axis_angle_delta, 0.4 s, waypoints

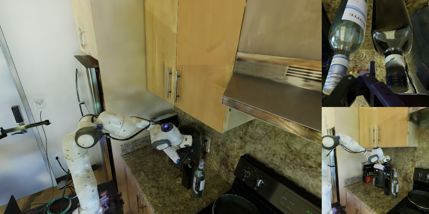R 650 -112 282, 52 3 -85, -5 100 1, 65. Camera 78 -812 1056, 41 81 -42, 89 -46 0

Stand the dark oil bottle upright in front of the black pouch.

position: 2.0 0.2 -1.7; rotation: -0.41 -0.91 0.07 1.3; gripper: 6.6
